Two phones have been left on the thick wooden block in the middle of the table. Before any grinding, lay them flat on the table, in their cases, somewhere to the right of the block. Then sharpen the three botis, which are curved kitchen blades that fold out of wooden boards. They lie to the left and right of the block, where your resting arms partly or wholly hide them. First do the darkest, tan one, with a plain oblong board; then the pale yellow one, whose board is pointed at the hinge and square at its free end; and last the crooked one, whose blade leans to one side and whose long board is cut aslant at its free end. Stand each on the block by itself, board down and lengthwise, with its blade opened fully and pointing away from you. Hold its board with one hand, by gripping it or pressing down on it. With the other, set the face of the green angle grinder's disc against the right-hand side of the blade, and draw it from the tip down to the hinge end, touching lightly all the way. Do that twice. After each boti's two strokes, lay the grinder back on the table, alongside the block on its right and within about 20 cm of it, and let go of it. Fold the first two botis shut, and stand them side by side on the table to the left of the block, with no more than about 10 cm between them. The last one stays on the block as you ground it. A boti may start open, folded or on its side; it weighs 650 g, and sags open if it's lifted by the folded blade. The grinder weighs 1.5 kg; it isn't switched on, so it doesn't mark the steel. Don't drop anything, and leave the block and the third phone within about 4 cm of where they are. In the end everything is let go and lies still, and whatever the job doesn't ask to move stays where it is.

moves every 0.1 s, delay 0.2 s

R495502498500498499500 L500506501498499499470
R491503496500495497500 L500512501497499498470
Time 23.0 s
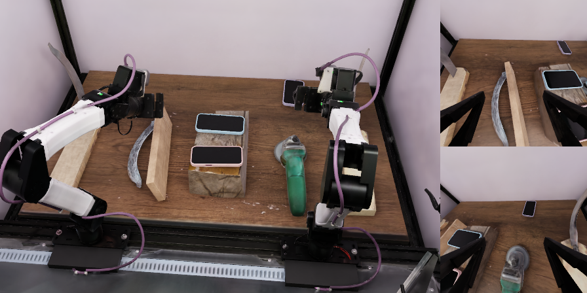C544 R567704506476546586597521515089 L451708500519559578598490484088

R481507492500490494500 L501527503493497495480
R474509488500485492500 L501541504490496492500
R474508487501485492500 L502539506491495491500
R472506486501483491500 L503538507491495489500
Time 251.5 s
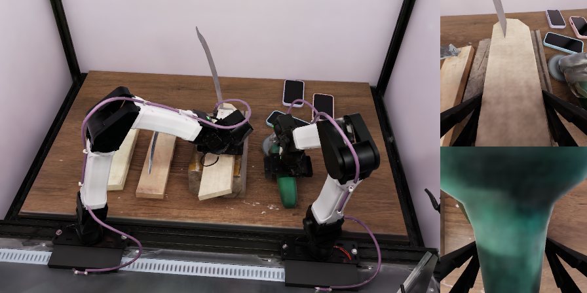C544 R553760477502594533600498502087 L505737492509567574599500488081

R503473483491499498500
R503478485493499498500 L499501499500500500514
R503482487494499498500 L499501499500500500508
R504486487494499498500 L499501499500500500508
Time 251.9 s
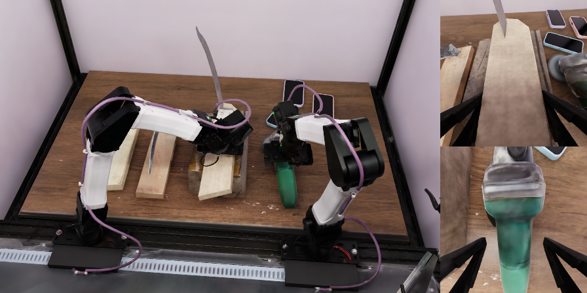C544 R552748481500593538600499502087 L505737492509567574599500488081

R502481495498500499500 L501497501501498497500
R502480499501500500500 L501497501501497497500
R503473495 L501498501500497496500
R504465491496500498500 L501498501500497496500
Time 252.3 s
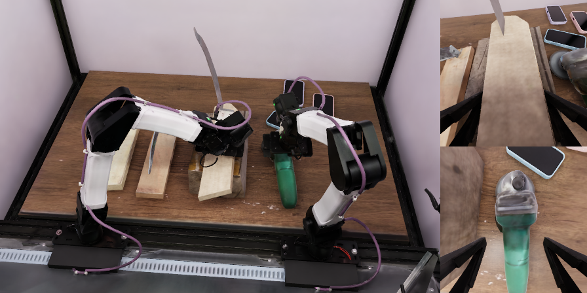C544 R551741485498590544600501502087 L505738491508567573599503486087

R506474485493500497500 L501498501500497496500
R508490478489500496500 L501492500500497496500
R510509471486500495500 L501487500500497496500
R510516470484500495500 L501472500500497496500
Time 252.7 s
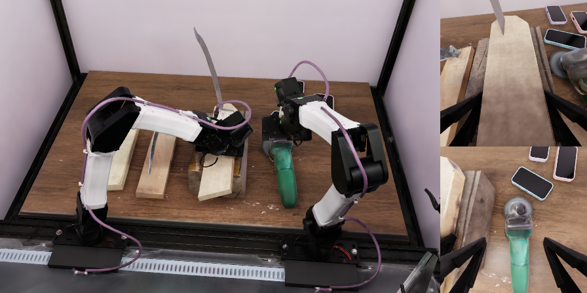C544 R549729491495584554600505502087 L505738491508567573599503485087

R510515473486500495500 L501457500500497496500
R509514474486500495500 L502458501501497495500
R509513476487500495500 L504446504503496492500
R508511478489500496500 L507438506506495488500
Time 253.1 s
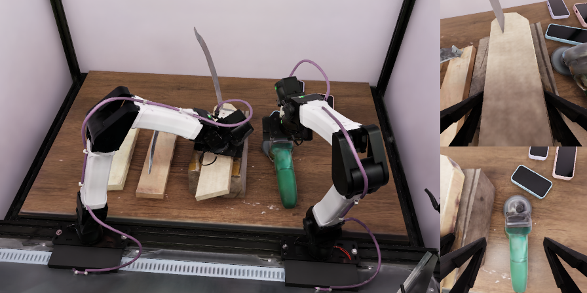C544 R549729489496586551600504502087 L504737490506571571598508483087

R506509482491500497500 L509431508507494486500
R505507486493500498500 L511436509509494484500
R504504490495500498500 L513435510510494482500
R503502493496500499500 L514436511510494481500
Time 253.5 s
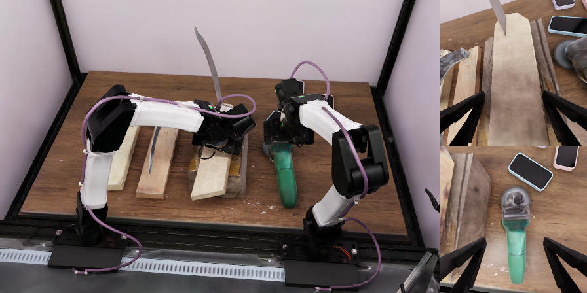C544 R551731485498589546600502502087 L502732488501574567597516481088

R501501496 L515434512511493480500
L515434512511493479500
L515438512512493478500
L516440512512493478500
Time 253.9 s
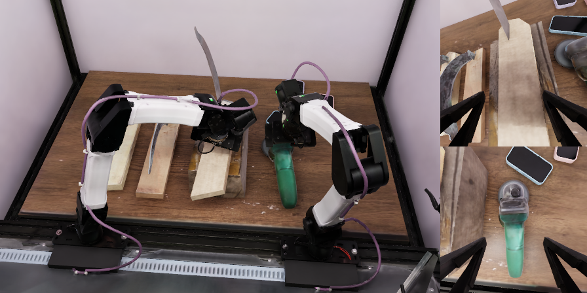C544 R552732483499591542600500501087 L501728488499575566596519480088

L517439513512493477500
L518437514512493476500
L518439514513493476500
L517443513512493476500
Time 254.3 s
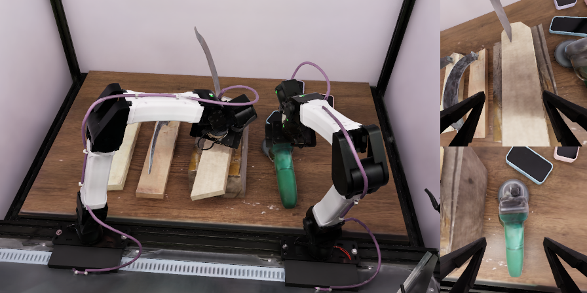C544 R552732483499591542600500501087 L501725488498576565596520480088

L516446513512493477500
L517447513512493477500
L518447514513493476500
L518448514513493476500
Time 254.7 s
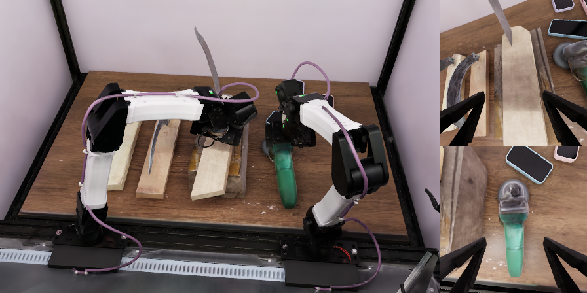C544 R552732483499591542600500501087 L501723488498576565596520480088

L518449514513493476500
L517452513512493477500
L514461512511494480500
L510476509507495486500
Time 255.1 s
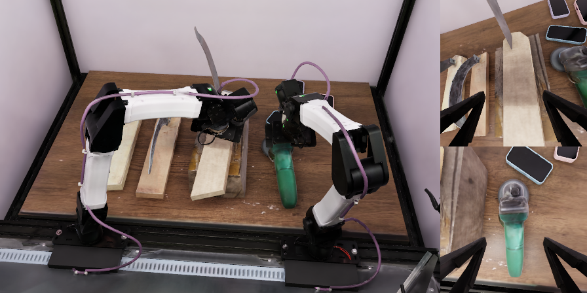C544 R552732483499591542600500501087 L502718488501574567597515482088

L508493506504497492500
L506503504501499497500
L504506502
L502508501
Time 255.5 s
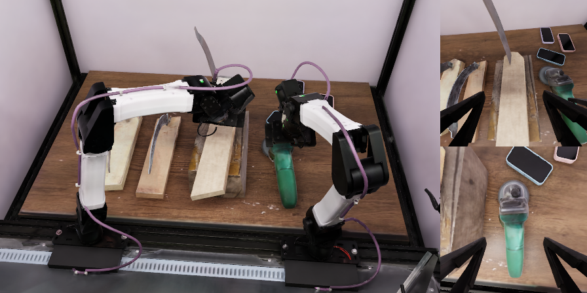C544 R552731483499591542600500501087 L504708491508567573599502487088

L500509500
L500509500498500503500
L499509500498500503500
L499508499498500503500
